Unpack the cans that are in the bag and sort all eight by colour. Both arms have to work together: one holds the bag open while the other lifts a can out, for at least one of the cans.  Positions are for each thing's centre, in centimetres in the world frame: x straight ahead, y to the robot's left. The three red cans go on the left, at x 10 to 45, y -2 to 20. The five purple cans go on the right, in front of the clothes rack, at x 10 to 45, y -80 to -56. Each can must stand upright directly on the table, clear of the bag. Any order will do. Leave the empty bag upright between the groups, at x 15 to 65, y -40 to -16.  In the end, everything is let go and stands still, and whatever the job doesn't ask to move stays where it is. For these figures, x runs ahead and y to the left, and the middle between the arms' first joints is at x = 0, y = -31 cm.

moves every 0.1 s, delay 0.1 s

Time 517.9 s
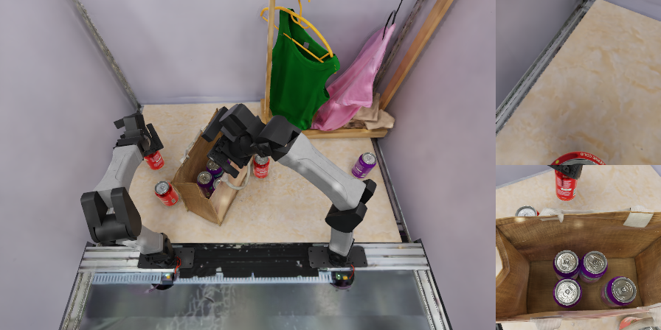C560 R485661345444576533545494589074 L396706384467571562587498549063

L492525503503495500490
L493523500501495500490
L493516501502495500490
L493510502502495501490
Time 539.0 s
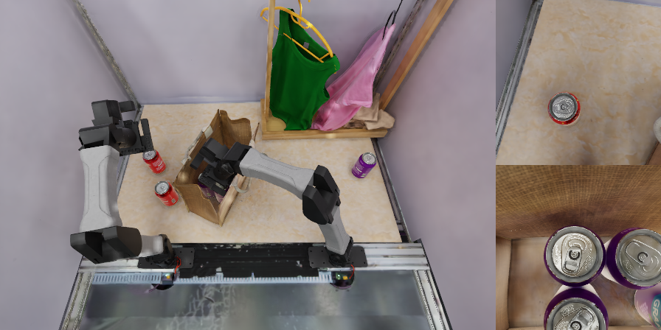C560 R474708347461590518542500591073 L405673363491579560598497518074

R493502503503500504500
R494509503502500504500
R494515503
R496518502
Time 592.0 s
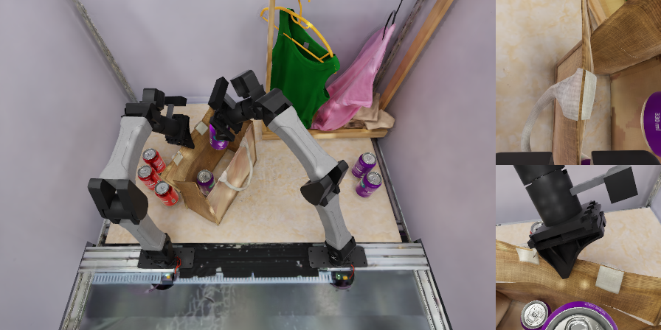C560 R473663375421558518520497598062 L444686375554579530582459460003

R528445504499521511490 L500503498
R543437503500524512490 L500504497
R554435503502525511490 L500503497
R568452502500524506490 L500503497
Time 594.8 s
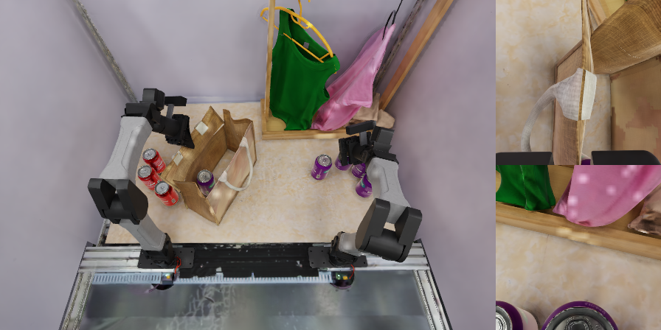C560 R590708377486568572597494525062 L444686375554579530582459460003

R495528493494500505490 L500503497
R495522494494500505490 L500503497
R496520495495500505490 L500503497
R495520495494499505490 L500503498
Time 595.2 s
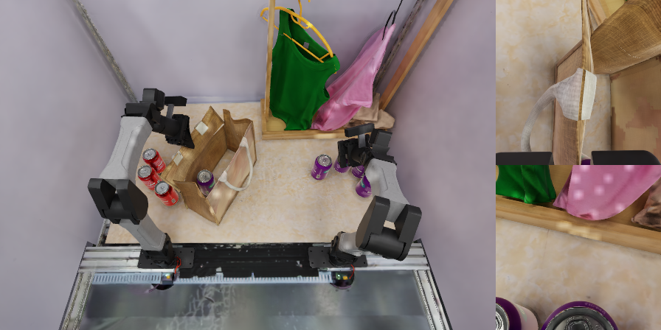C560 R590711376486569571597494525062 L444686375554579530582459460003

R495520494494499505490 L500503497
R495519493494500504490 L500503497
R496513494496500503490 L500503497
R498506497 L500504497
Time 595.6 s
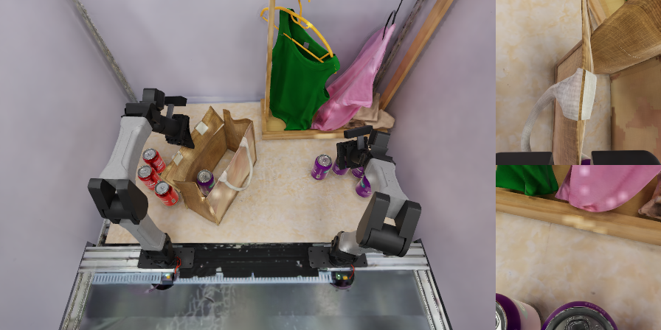C560 R589715375484571569597498525062 L444686375554579530582459460003

L500503498
L500503497
L500503497
L500503497
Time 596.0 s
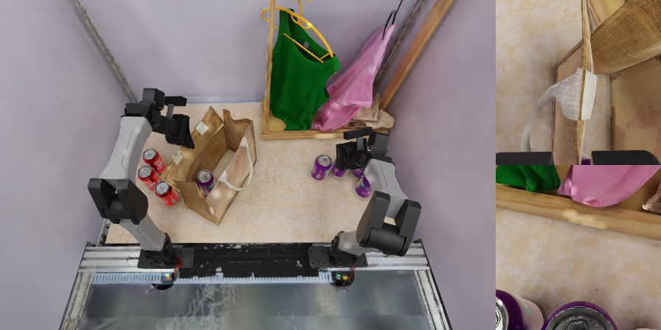C560 R589716375483571568597500525062 L444686375554579530582459460003

R500504500 L500503497
R500508500 L500503497
R500507500500500500514 L500503497
R500505500500500500513 L500503497
R500502500500500500511 L500503497
R500504497 L499503498
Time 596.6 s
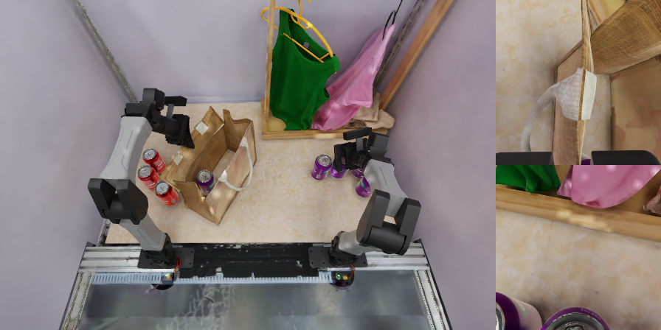C560 R589716376482570570597499526075 L444686375554579530582459460003

R500506493496501500500 L500503497
R499508492495501501500 L500503497
R499508492495501501500 L500503497
R499507492495501501500 L500503497
R500507492495501501500 L500503497
R500507492496501500500 L500504497
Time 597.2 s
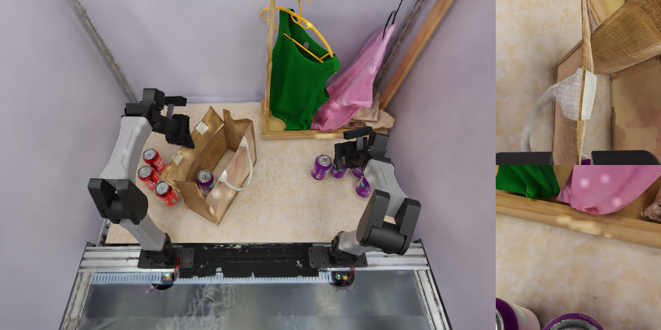C560 R589716377482569570597499526074 L444686375554579530582459460003

R499499488495500501500 L500503497
R498492483494500501500 L500503497
R499478480494500501500 L500503497
R501462482 L500503497
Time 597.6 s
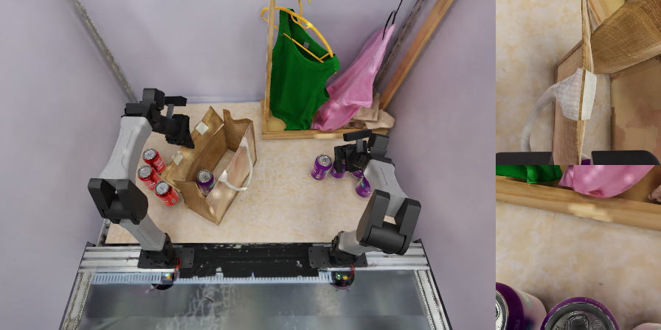C560 R588718372481574565597503525074 L444686375554579530582459460003

R500442485501499498500 L500504498
R496434484501499498500 L500503497
R477432483500496497500 L500503497
R461434481498495496500 L500503497
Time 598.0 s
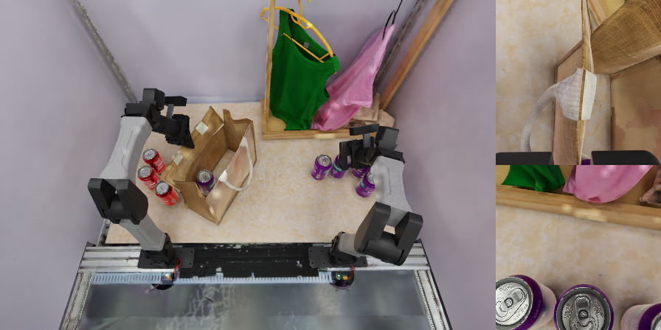C560 R588704368482575564597504523074 L444686375554579530582459460003

R439440482497491496500 L500503497
R427445483496490497500 L500503497
R423453485496490497500 L500503497
R423459485496491497500 L500503497
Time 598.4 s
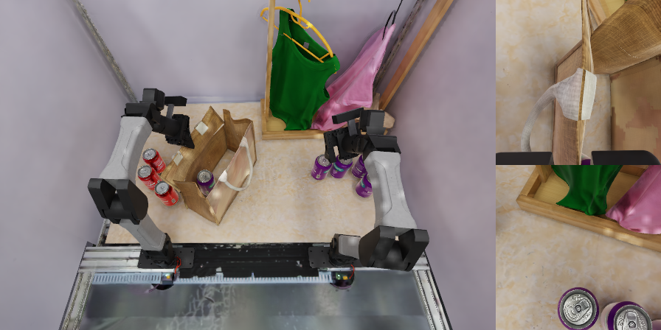C560 R568685366475576560593501538074 L444686375554579530582459460003

R423467488497492497500 L500503497
R422473491496493497500 L500503497
R421477492497493497500 L500503497
R421476493499494497500 L500503497
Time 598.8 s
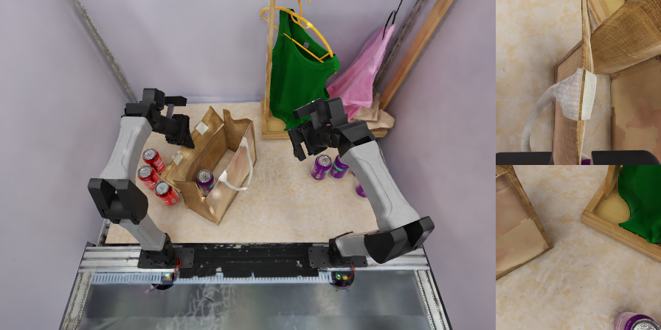C560 R538674362466578553584500554074 L444686375554579530582459460003

R420478493501494497500 L500503498
R419479493503495498500 L500503497
R418483493504496499500 L500503497
R417487494505497500500 L500503497
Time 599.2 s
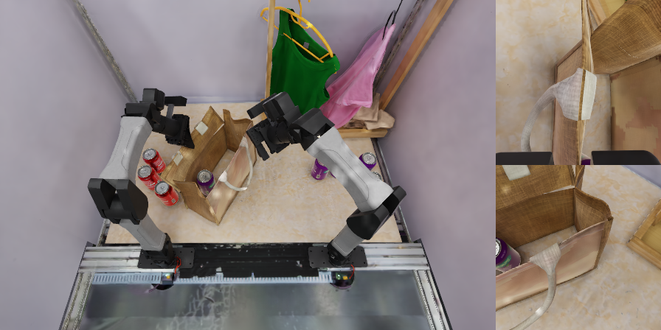C560 R509667360461579548576498565074 L444686375554579530582459460003

R424493495506499501500 L500503497
R431499496507500501500 L500503497
R452503496505501500500 L500503497
R466504497504501500500 L500503497
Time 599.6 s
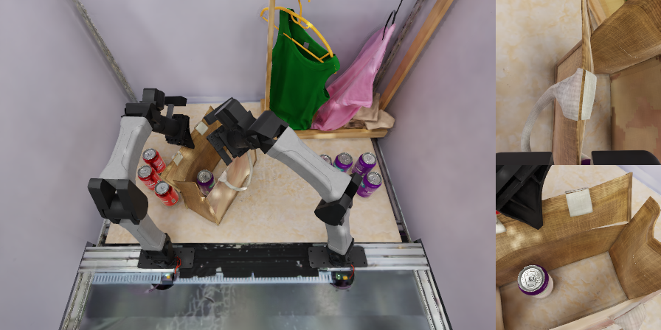C560 R482667357458576549572496569074 L444686375554579530582459460003

R484500499503502501500 L499503498
R494496500503502501500 L500503497
R498493502503502502500 L500503497
R498492502503501502500 L500503498
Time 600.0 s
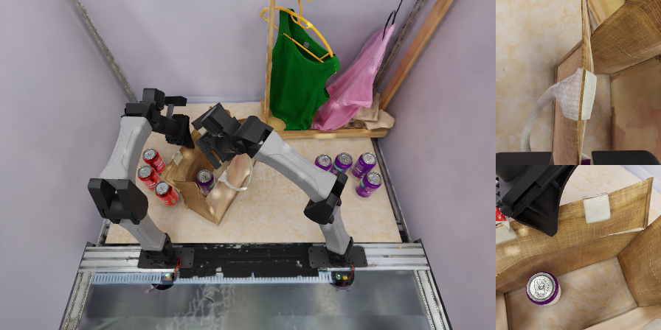C560 R477670356459576550572494569074 L444686375554579530582459460003

R498493501502501502500 L500503497
R497493501 L500503497
R497493501 L500503497
R497494500 L499503498
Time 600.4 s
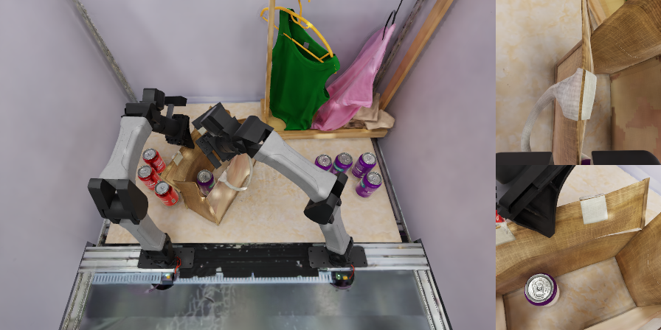C560 R477669357459576551573494568074 L444686375554579530582459460003

R498497500 L499503498
R498499499 L500503497
R498499499 L500503497
R498499499 L500503497
L500503497
